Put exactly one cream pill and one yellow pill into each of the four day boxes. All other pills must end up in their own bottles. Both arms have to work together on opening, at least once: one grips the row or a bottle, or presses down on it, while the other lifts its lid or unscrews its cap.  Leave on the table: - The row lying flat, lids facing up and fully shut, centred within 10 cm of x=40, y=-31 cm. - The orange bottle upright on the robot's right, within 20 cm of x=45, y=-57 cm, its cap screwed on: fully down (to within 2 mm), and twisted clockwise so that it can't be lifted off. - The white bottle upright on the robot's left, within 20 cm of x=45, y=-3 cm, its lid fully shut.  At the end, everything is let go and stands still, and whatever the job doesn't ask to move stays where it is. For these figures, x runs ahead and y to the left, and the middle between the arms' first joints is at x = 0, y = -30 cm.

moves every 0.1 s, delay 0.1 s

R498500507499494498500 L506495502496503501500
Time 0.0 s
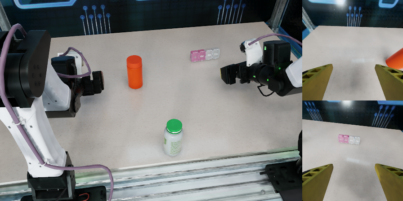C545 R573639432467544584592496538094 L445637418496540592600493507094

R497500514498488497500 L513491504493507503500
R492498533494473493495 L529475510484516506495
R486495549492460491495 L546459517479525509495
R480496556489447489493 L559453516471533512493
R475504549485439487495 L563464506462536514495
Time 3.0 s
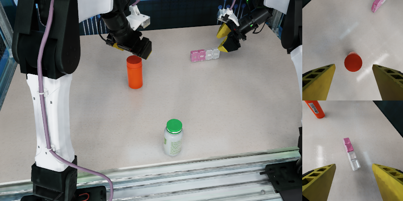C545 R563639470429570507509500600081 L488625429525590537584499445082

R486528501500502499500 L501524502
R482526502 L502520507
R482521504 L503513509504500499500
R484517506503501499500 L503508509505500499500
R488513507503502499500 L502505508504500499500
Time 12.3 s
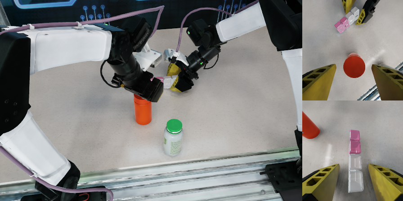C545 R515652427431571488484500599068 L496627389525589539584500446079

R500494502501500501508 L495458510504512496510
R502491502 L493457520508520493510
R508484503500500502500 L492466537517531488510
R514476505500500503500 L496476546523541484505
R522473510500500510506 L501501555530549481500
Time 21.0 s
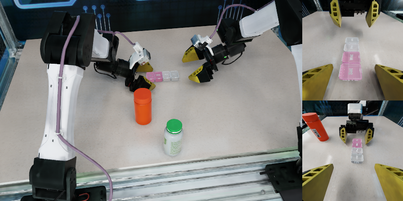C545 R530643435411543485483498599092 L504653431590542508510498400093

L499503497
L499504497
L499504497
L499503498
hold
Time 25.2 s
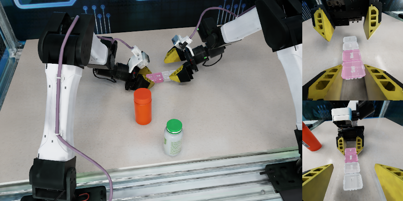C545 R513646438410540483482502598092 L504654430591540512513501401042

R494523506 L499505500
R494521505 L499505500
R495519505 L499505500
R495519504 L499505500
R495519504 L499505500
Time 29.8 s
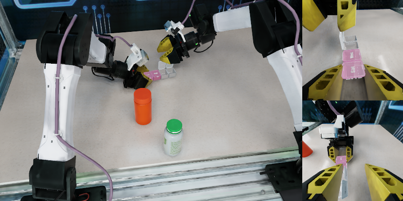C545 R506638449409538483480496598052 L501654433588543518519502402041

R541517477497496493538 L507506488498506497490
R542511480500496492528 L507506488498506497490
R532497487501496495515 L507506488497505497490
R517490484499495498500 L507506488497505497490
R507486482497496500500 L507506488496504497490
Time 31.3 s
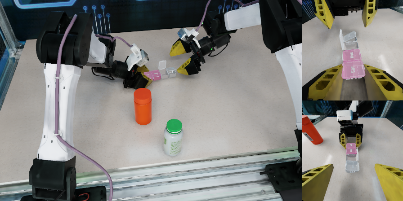C545 R519642443413544479476498597093 L501654433588543518518504402041

R499502500 L507506488496504497490
R499502501 L507506488496504497490
R499503501 L507506488496504497490
R499503501 L507506488496504497490
R499503501 L507506488496504497490
R499503501 L507506488496504497490
R499502501 L507506488496504497490
R499502501 L507506488496504497490
R499503501 L507506488496504497490
R499502501 L507506488496504497490
R499502501 L507506488496504497490
R499502501 L507506488496504497490
R496506502499501500500 L507506488496504497490
R492509503497502501500 L507506488496504497490
R489517503496502502500 L507506488496504497490
R489525503494503502500 L507506488496504497490
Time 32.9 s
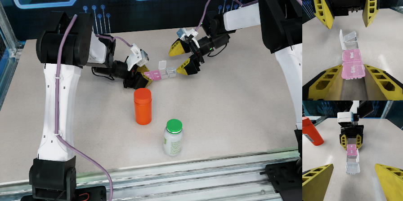C545 R518642443412543479475498597093 L501654433588543518518504402041

R493530503495503501500 L506506488496504497490
R497530503495502500500 L507506488496504497490
R499525502496502500500 L507506488496504497490
R500521501496501500500 L507506488496504497490
R500513502 L507506488496504497490
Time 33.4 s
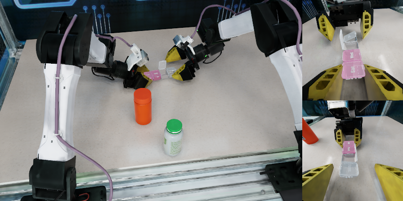C545 R515650444411541478477500597093 L501654433588543518518504402041

R500509501 L507506488496504497490
R501506502 L507506488496504497490
R501505502 L507506488496504497490
R500505502 L507506488496504497490
R501505502 L507506488496504497490
R501504502 L507506488496504497490
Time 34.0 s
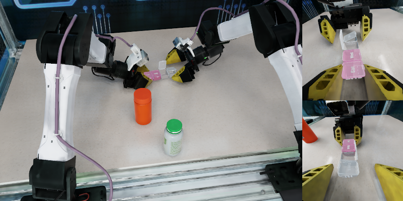C545 R515651444411541478477501597093 L501654433588543518518504402041

R501503501 L507506488496504497490
L507506488496504497490
L507506488496504497490
L506506488496504497490
L507506488496504497490
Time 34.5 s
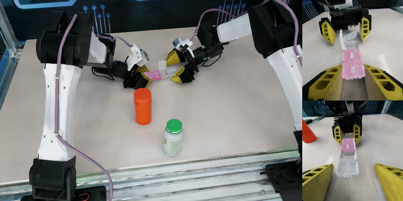C545 R515652444411540478477502597093 L501654433588543518518504402041

L507506488496504497490
R501500500500501500460 L507506488496504497490
R501500500500501500460 L506506488496504497490
R501500499500500500473 L507506488496504497490
R500500503502501499492 L507506487496505497490
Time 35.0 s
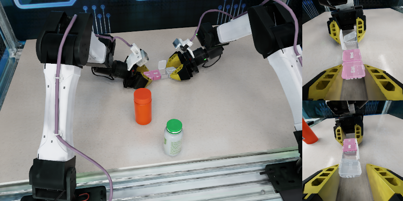C545 R515652443411539477477505597053 L501654434588543519519504402041

R500500504503501499500 L507506487496505497490
R499500505505501499500 L507506487496505497490
R500500506505501499500 L507506487496505497490
R500500506505501499500 L507506487496505497490
R500500506505501499500 L507506487496505497490
R500500506505501499500 L507506487496505497490
R499497507505501499500 L507506487496505497490
R499494507505501499500 L507506487496505497490
R498489508505501499500 L507506487496505497490
R497484509505501499500 L507506487496505497490
R498483510505501499500 L507506487496505497490
R498483510505501499500 L507506487496505497490
R498482511506501500500 L507506487496505497490
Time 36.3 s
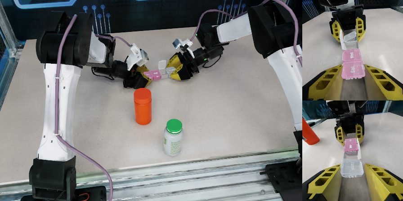C545 R515652442411540476477507597048 L501654434588543519519504402041

R497481512506501501500 L507506487496505497490
R497478513506501501500 L507506487496505497490
R496476515506501501500 L508506487496505497490
R495474517507500501500 L507506487496505497490
R494474519508500502500 L507506487496505497490
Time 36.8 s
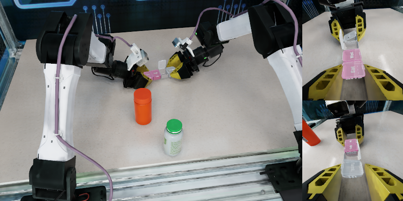C545 R515651442412541475477510597048 L501654434588543519519504402041

R493473522509500503500 L508506486496505497490
R493473524510500503500 L509506485495506497490
R492472528511500504500 L509506484495506497490
R492472532512501504500 L510506482495507496490
R493472530512501504500 L512507479494508495490
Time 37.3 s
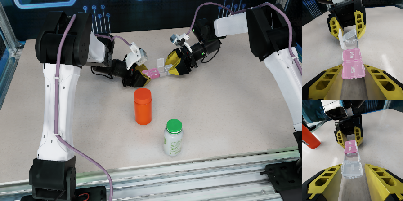C545 R514650445413541473477514596047 L500654436587545522521506403041

R494472529513501505500 L514507476494509495490
R498473525513501505500 L516507474493509494490
R502474523514501505500 L517507473493510494490
R513475517516500505516 L517507472492510494490
R523475511516499504516 L517507472492510494490
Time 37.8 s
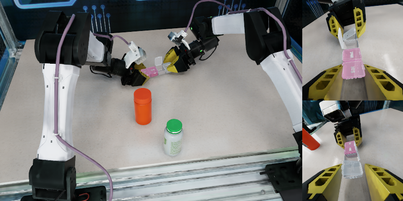C545 R513649447413541472476515596051 L499654437586545524523508403041

R528477504516497503539 L516507473492510494490
R531478497515495500531 L513507475492509494490
R524477498513496499516 L509507481494506495490
R514477495509496499500 L505506486495504496490
R509478497507498498500 L503506489495503496490
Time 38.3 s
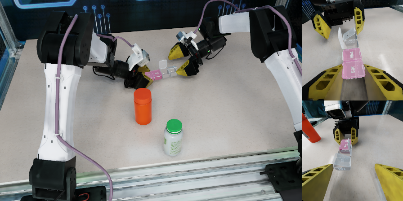C545 R519649448413541473472504596093 L502654433588544517517505402041

R508478499506499498500 L503506490495502497490
R508478501506500498500 L503506491495502497490
R508478501506500498500 L502506492495502497490
R507479502505500499500 L502506492495501497490
R505483502504501499500 L502506493495501498490
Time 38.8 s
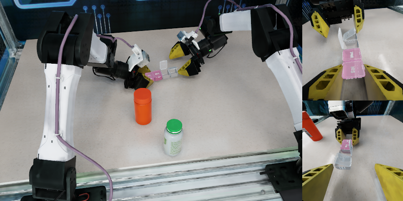C545 R520646447414542473471501596093 L502654432589543516515505401041

R503492500 L502506494495501498490
R500502497 L501506496495500499490
R498508497 L501506496495500499490
R497508497 L501506497496500499490
R497507498 L501506497496500499490
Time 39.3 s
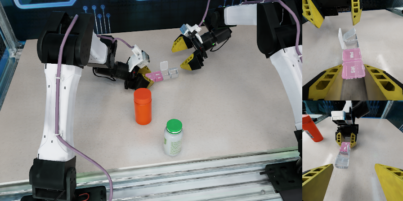C545 R522641448413544476472497596093 L503653431590542514514504401041

R498506498 L500506497496500499490
R499505500 L500506498496499499490
R499505500 L500506498496499500490
R499505500 L500506498496499500490
R499505500 L500506498496499500490
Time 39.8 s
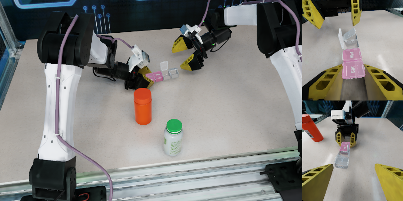C545 R522641448414544476472497596093 L503653431590541514514504401041

R499504500 L500506498496499500490
R499504500 L500506498497499500490
R499504500 L500506498497499500490
R499504500 L500506498497499500490
R499504500 L500506498497499500490
R499504499 L500506499497499500490
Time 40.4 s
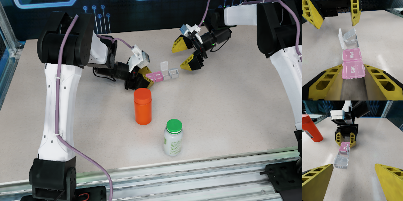C545 R522642448413544476472497596093 L503653430590541514514504401041

R499504499 L500506499497499500490
R499503499 L500506499497499500490
R500502499 L499506499497499500490
L499506499497499500490
L500506499497499500490
L500506499497499500490
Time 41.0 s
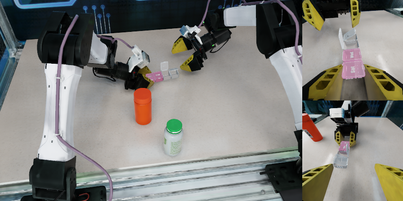C545 R522642448414544476472498596093 L503653430590541514513504401041

L500506499497499500490
R501502493498503501500 L499506499497499500490
R502505487497506502500 L499506499497499500490
R497502484497509504500 L499506499497499500490
R489481493505510506500 L499506499497499500490
R482476501506508505500 L500506499497499500490
R477478509507505504500 L499506499497499500490
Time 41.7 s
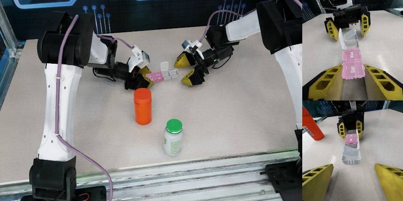C545 R523652439412542478479508597093 L503653430590541514513503401041

R481478517508503503500 L499506499497499500490
R487479519507503502500 L499506499497499500490
R492479523507502502500 L500506499497499500490
R493478527507502502500 L499506499497499500490
R494479526506502501500 L499506499497499500490
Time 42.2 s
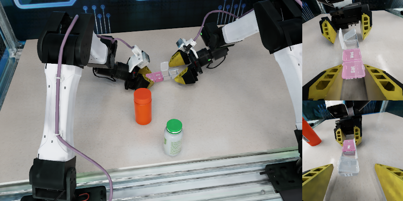C545 R518650441410540481482506598093 L503653430590541514513503401041

R497484520503501500500 L499506499497499500490
R496486517 L499506499497499500490
R494483521504501500500 L499506499497499500490
R489480524507501501500 L499506499
R485477527509501502500 L499506499
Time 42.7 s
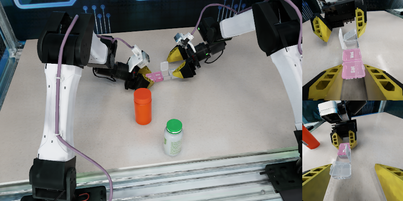C545 R517648444411541479482510598093 L503653430590541514514503401041

R483476531511501503500 L500506498
R482474534512501504500 L502506496
R485473533513502504500 L505506494498502500490
R487471532514502505500 L508506492497503499490
R493470528515502505500 L510506490497504499490
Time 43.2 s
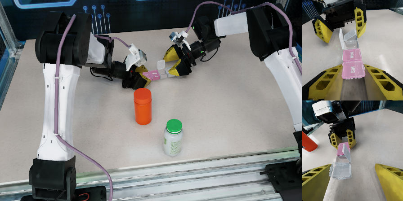C545 R513649447412541476482516597093 L500654433589542518518504402041

R498471527516502505500 L510506489497504499490
R512482514511501503500 L509505490497504499490
R525486506508501501500 L502505496
R532489492508498500500 L496505501
R537486483510497499500 L495505503
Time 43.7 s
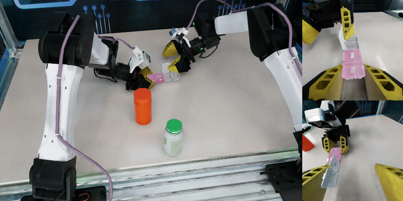C545 R514648450411541479481509598094 L504654429591540512512502401041

R532476481512496500500 L495505503499497502490
R527477483513496499500 L494505505499497503490
R518478493512497500500 L494505505499497503490
R512479499510498499500 L494505505499497503490
R509478504508499499500 L494505505499497503490
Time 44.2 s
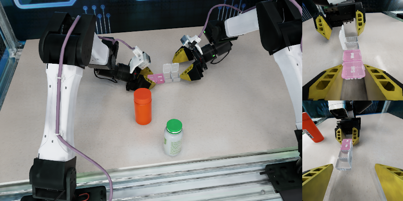C545 R522649442412542477477505597093 L505654429591539511511501401041

R507476506507500500500 L494505505499497503490
R507476507507501500500 L494505505499497503490
R506475508507501501500 L494505505499497503490
R506476508507501501500 L494505505499497503490
R504480505505501501500 L494505505499497503490
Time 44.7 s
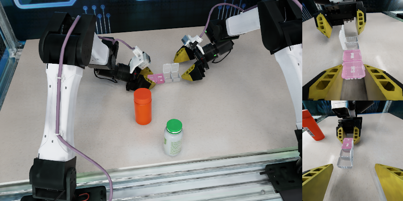C545 R524647442413543478476502597093 L505654429591539511511501401041

R501489503 L494505505499497503490
L494505505499497503490
R499504499 L494505505499497503490
R499504499 L494505505499497503490
R499504499 L494505505499497503490
R499504499 L494505505499497503490
R499504499 L494505505499497503490
R499504499 L494505505499497503490
R499504499 L494505505499497503490
R499503499 L494505505499497503490
R500503500 L494505505499496503490
R500503500 L494505505499497503490
R500503500 L494505505499497503490
R499503500 L494505505499497503490
R500503500 L494505505499497503490
R500503500 L494505505499497503490
R500503500 L494505505499497503490
R499506498 L494505505499497503490
R498510496 L494505505499497503490
R496518493500502500500 L494505505499496503490
